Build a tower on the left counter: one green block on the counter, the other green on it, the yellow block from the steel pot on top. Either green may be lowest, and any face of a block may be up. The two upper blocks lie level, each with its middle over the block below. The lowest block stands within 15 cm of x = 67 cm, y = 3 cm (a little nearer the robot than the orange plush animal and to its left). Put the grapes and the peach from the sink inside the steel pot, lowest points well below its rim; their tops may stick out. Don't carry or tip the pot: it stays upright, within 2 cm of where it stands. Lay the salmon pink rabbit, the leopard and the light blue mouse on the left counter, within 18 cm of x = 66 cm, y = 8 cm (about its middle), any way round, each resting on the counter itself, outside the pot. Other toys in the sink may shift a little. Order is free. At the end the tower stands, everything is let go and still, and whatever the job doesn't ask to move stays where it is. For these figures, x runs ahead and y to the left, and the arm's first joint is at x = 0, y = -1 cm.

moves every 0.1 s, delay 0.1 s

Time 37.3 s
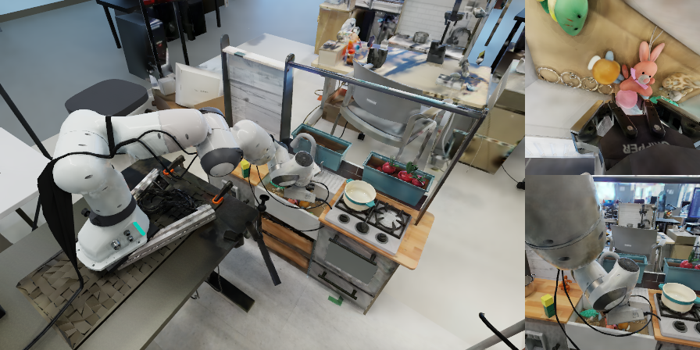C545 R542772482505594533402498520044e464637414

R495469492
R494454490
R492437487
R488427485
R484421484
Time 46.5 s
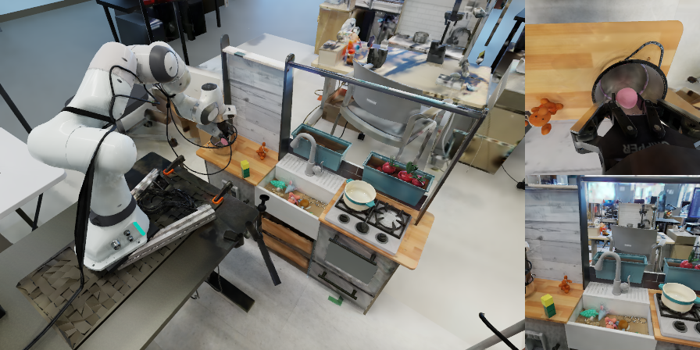C545 R451744545511598515419500559044e409601461

hold
hold
hold
hold
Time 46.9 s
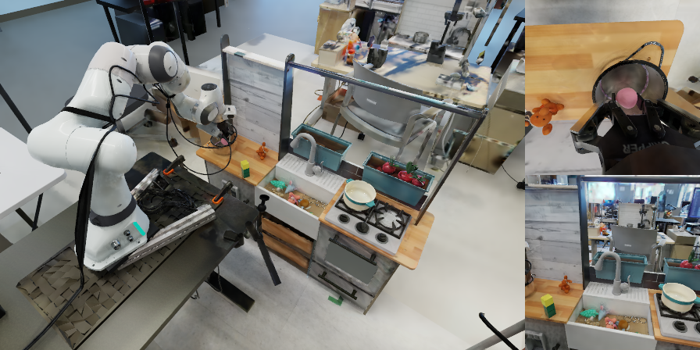C545 R451744545511598515419500559044e408601461

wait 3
R500500500500500500514
R500500500500500500511
R500500500500500500511
R500500500500500500507
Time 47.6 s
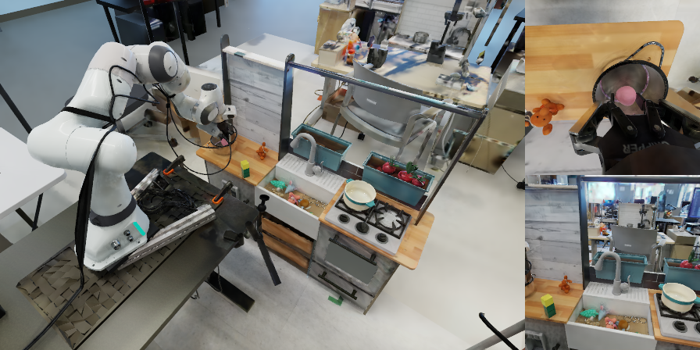C545 R451744545511598515420500559052e408601461

hold
hold
hold
hold
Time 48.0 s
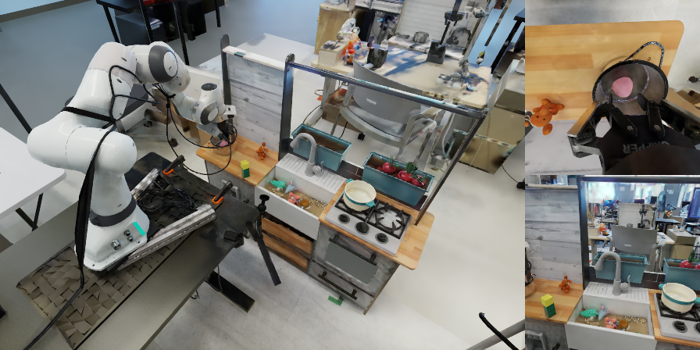C545 R451744545511598515420500559055e408601461

hold
hold
hold
R500488500
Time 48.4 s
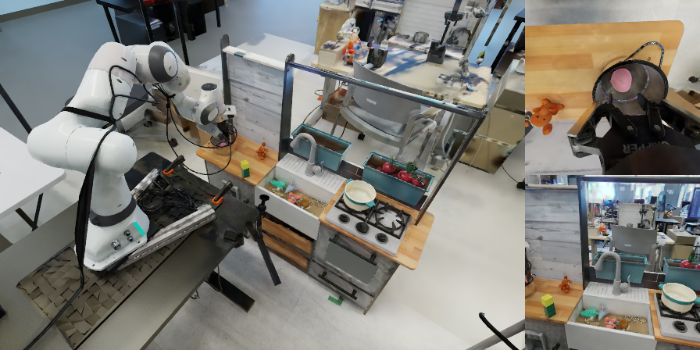C545 R451744545511598515420500559055e408601461

R500476500
R510463490499502501500
R519453478498504502500
R527458466497505503519
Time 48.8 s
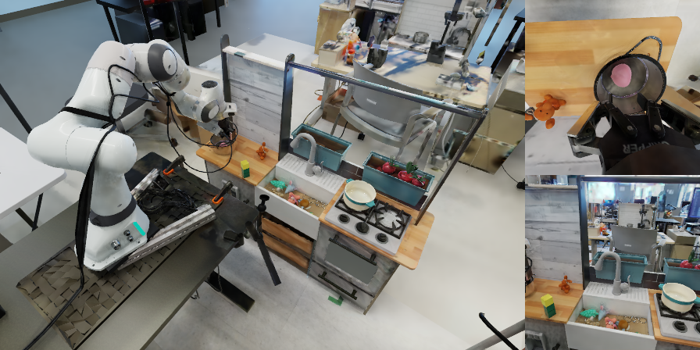C545 R453741546512598515420501559055e408600461

R530468457497505504519
R531478453497504504517
R520487462498502504508
R517491464498501504500
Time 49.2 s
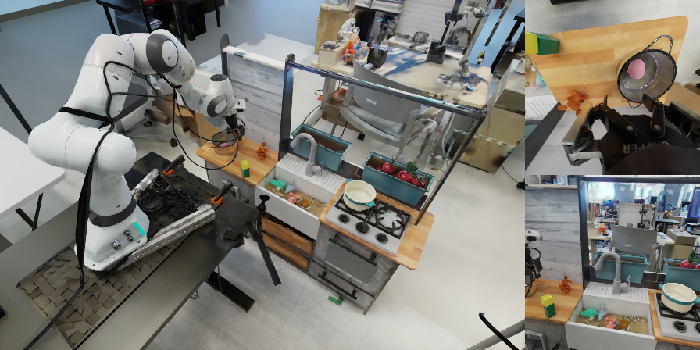C545 R465732537512599512425501566074e413591457

R517492465499501504500
R520492463499501504500
R514491470499500504500
R516491469500500504500
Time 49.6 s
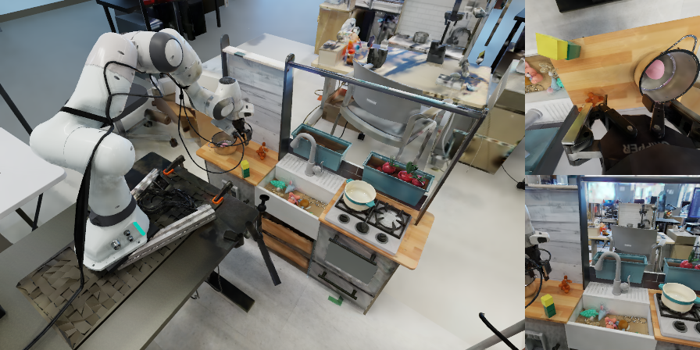C545 R474732528511599509427502569074e417589455

R517491468500500504500
R520491465499501504500
R514491471500500504500
R515491471500500504500
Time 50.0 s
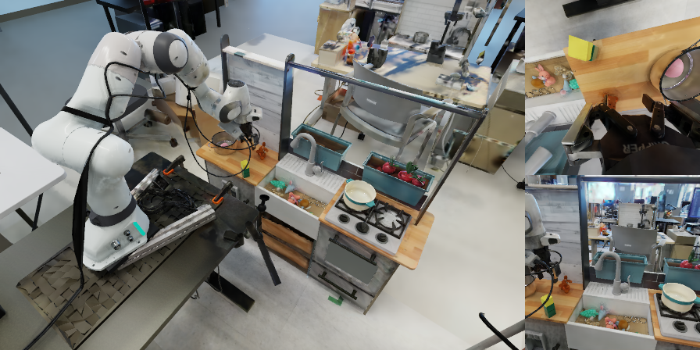C545 R482732520510599507430502571074e422588452

R517491470500500504500
R520491466499501505500
R514492473500500504500
R516491472500500504500
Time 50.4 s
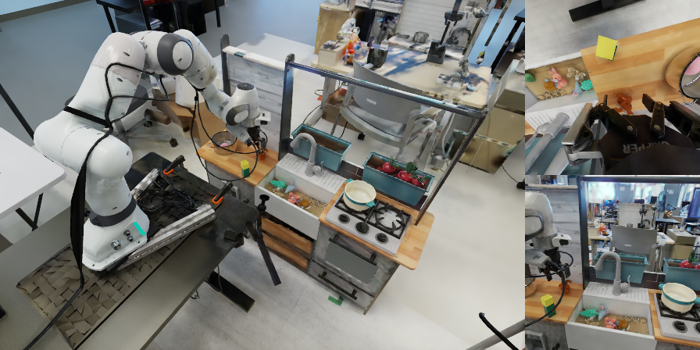C545 R490732513509599506432502573074e426588450

R517492471500500504500
R521492468500501504500
R515492474500500504500
R518492473500500504500
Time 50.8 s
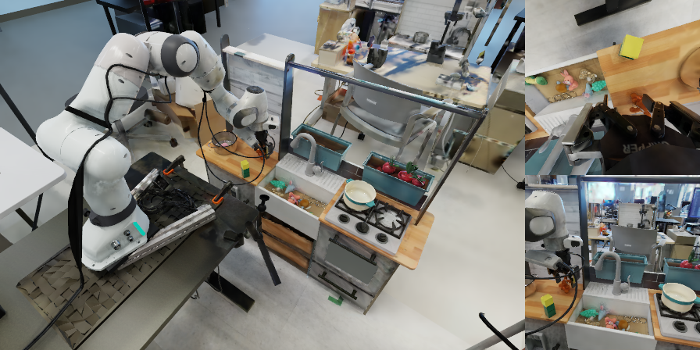C545 R499732504507600503435502576074e431587447

R521492473500501503500
R526492471500501503500
R520492477
R522493476500500503500
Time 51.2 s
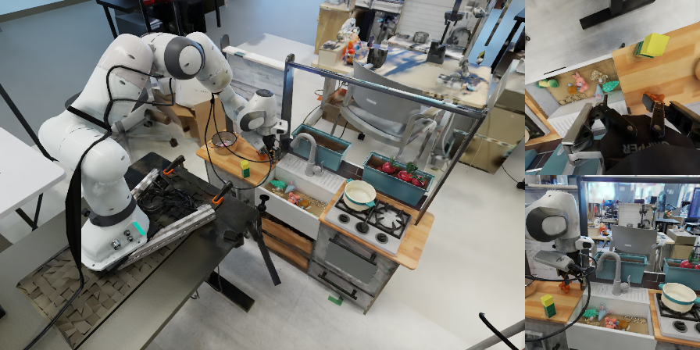C545 R506731496505600502438502578074e436587444

R524494475500501503500
R528495471500501503500
R523496477
R525501476500500503500
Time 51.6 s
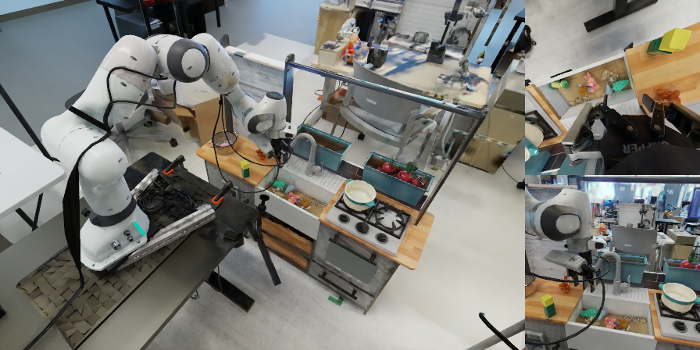C545 R514730488504600501441502580074e440587440

R527505475500501503500
R531509473499501502500
R525509479
R525517480500500502500
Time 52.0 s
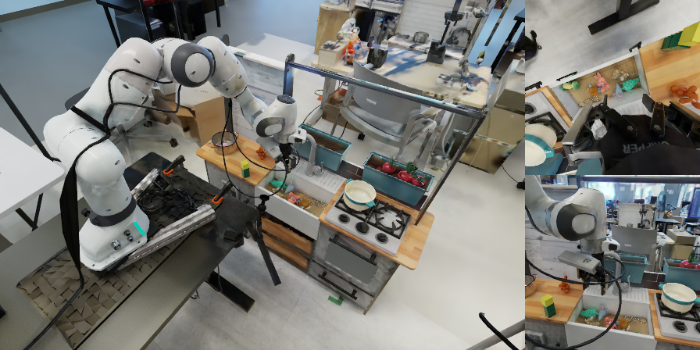C545 R522730480501600499444502583074e444589437

R525523481500500502500
R526528480500501502500
R523524484
R517526489500500501500
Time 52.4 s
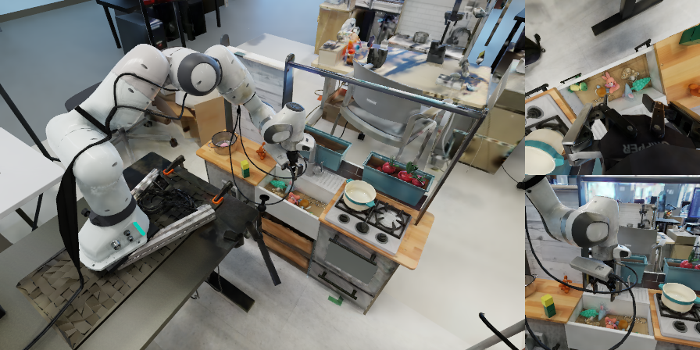C545 R528734474500600498446502584074e448593436

R512525495
R509524499501499501500
R507522500
R507519499501500501500
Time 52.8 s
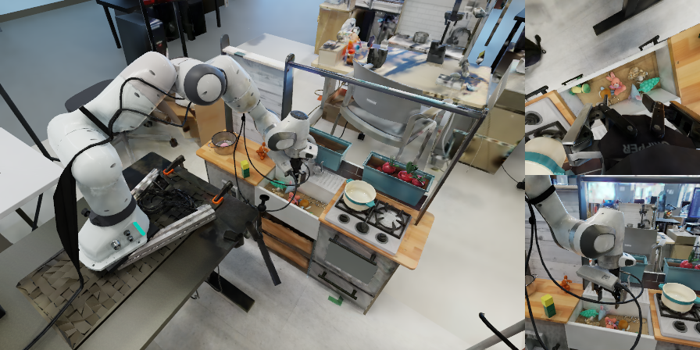C545 R531742470499600497447503585074e451601435

R507516498
R507513499
R507512499
R506511499
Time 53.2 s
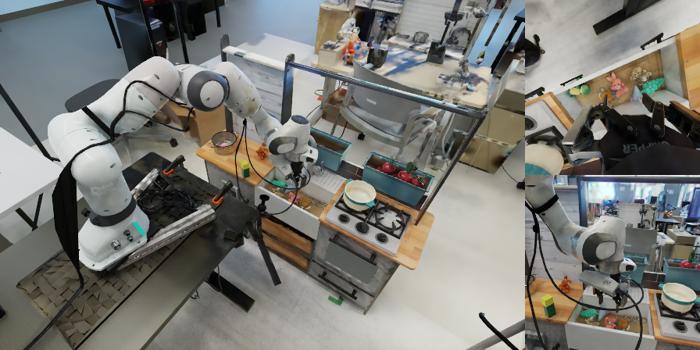C545 R532747470499600496447503585074e452605435

R506511499
R505509499
R504506499
R503503500
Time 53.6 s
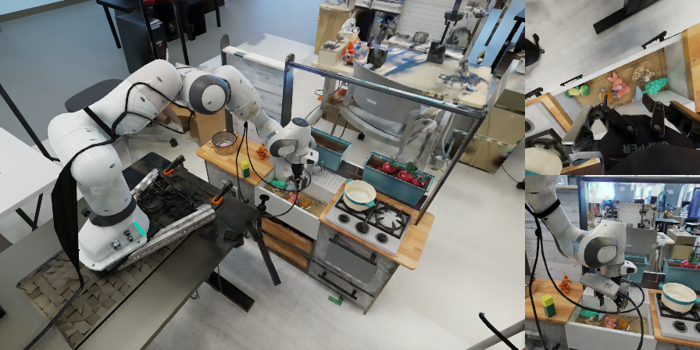C545 R533749470499600496447503585074e453608435

R503502500
R503501500
R502501500
R501502500
hold
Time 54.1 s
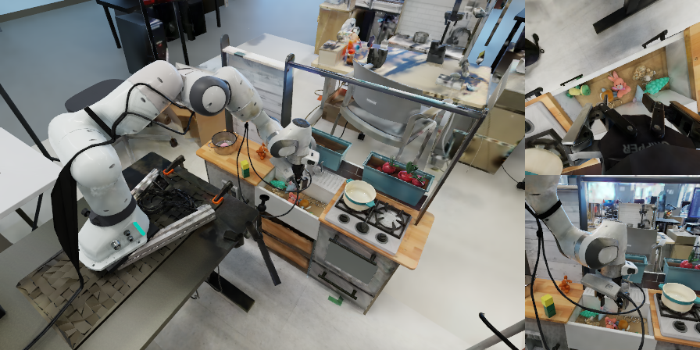C545 R534749469499600496448503585074e453608435

hold
hold
hold
hold
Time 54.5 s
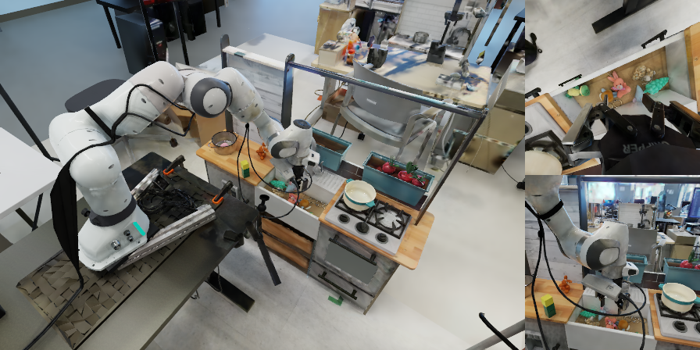C545 R534750469498600497448501585074e454609434

hold
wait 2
R500514501500499500500
R500529502500497500500
R501540503500496499500
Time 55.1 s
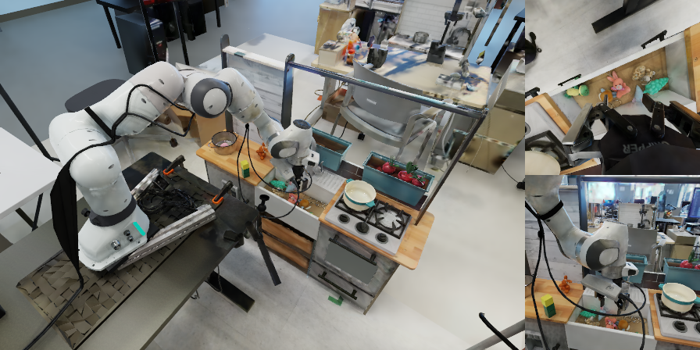C545 R533751470498600498447501585074e454610434

R502548503500497499500
R503550502500497498500
R506543503500498497500
R508535503500499497500
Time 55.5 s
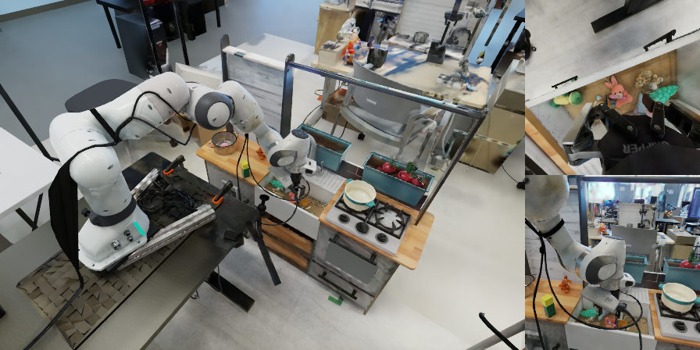C545 R531763470497600497444501583074e455620434

R509524503501499497500
R510516503501500497500
R509510503
R508506503
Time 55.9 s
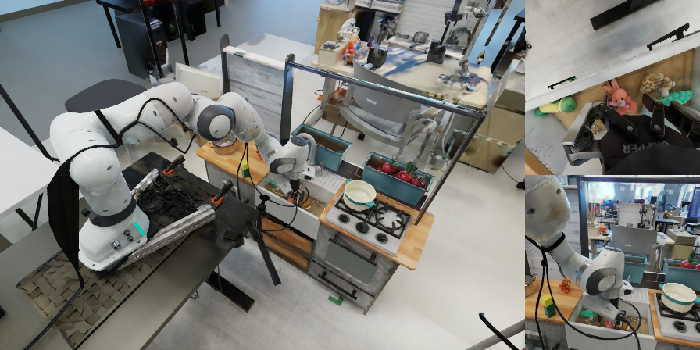C545 R531771470497600497443501582074e455628433

R506504503500500498460
R505503502500500498460
R504502501500500498460
R504501501500500498460
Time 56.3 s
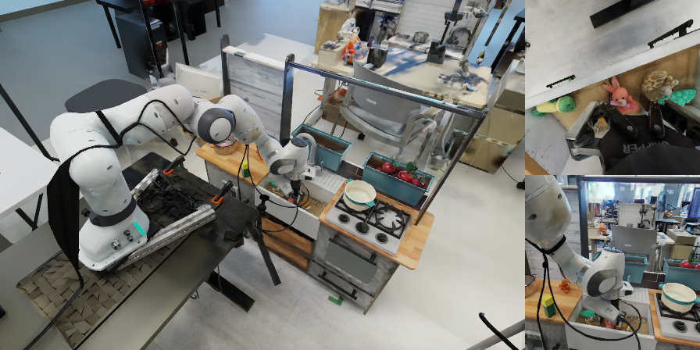C545 R532772470498600498443501582058e455630432

R504501501500500498460
R504501500500500498460
R503501500499500499465
R502501499499500499473
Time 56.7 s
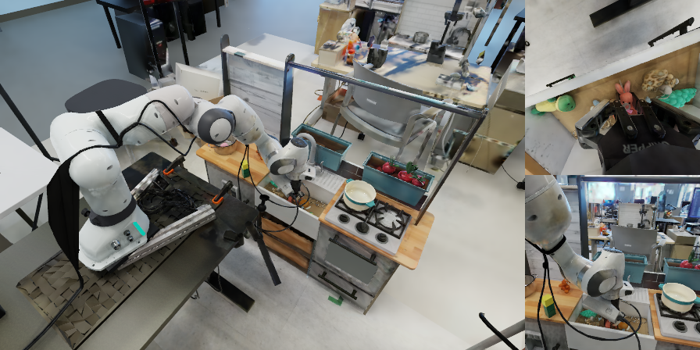C545 R533772471498600498443501582026e455630432

R501500499499500499476
R500500500499501499476
R500500500500501500476
hold
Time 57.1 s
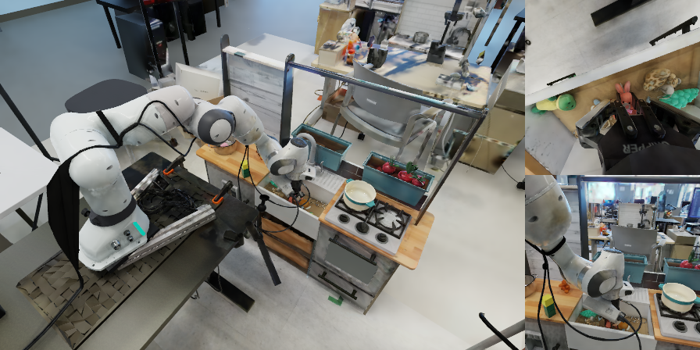C545 R533773470499600497443502582023e455631432

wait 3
R498491499
R497482498
R496467498
R494453497
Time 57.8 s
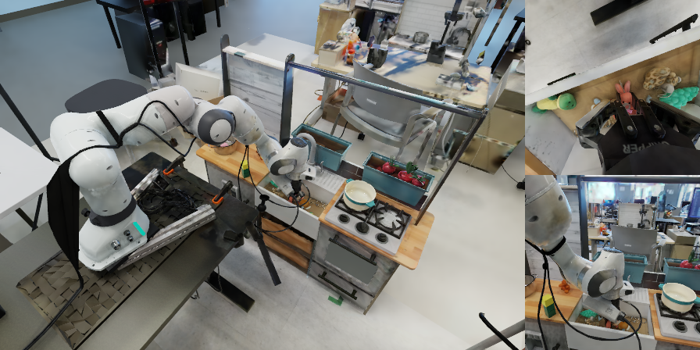C545 R534772471500600498443502582023e455630432

R492438497
R489429496
R485424495498499502490
R481424493498499503490
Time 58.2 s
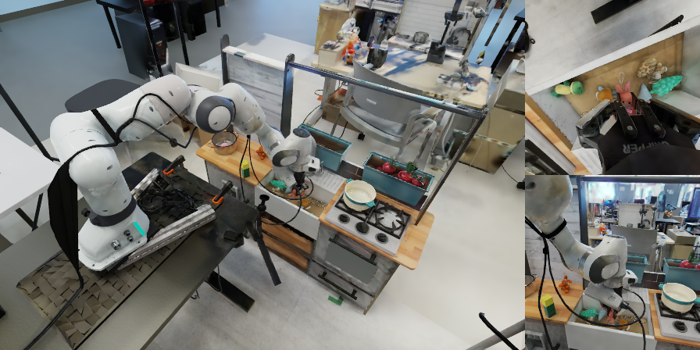C545 R537758472502600499445502583023e455619433

R479443490497498504490
R478463486497498504490
R480481485496498504490
R482491485496498503490
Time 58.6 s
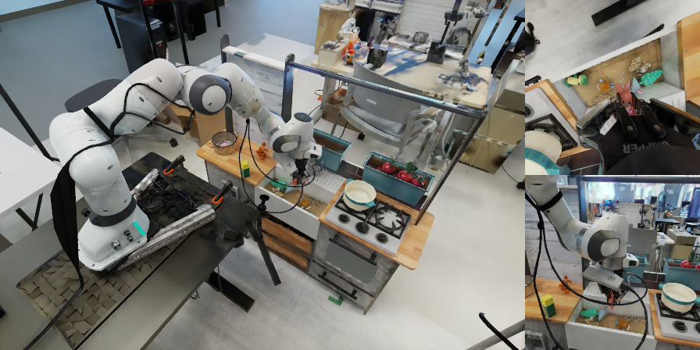C545 R537743474502600500445501583023e454605433

R484494487497498503490
R486493489497498502490
R488492491498498502490
R491493494
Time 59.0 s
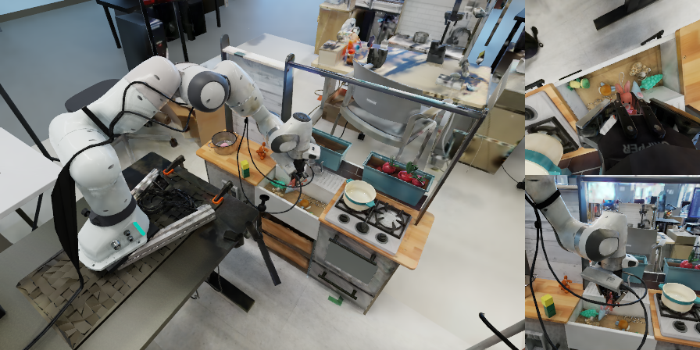C545 R535743471501600498444502583023e453603433

R493496496
R496499498
R499501499
R500503501
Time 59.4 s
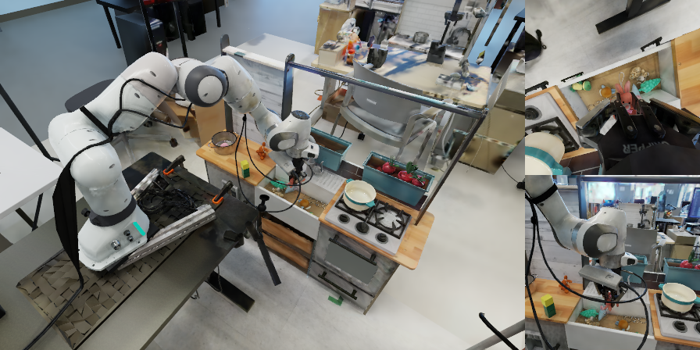C545 R532741470500600497443503582023e452600434

R501503502
R502502503
R502502502
R502502502
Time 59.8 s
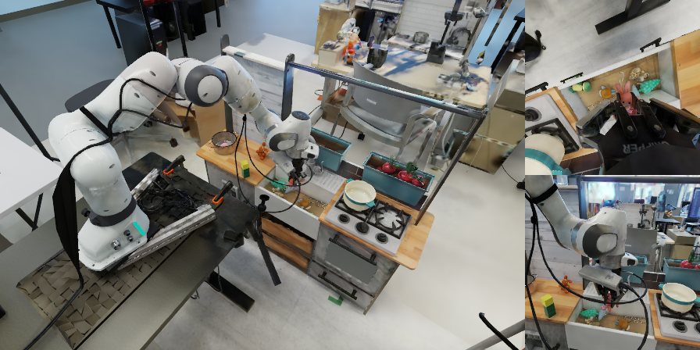C545 R532741470499600497443502582023e452600434

R502502502
R502502502
R502502502
R499480503501498499490
R496458505501496499490
R482442512502494499490
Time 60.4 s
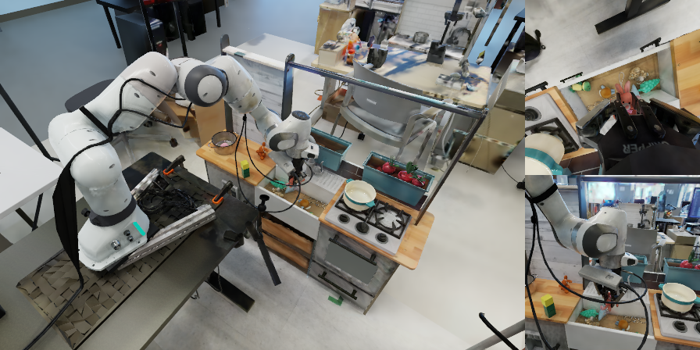C545 R532740470499600498442502582023e451598434

R465432515501493499490
R451445515500493500490
R443462513500493501490
R442477510499493500490
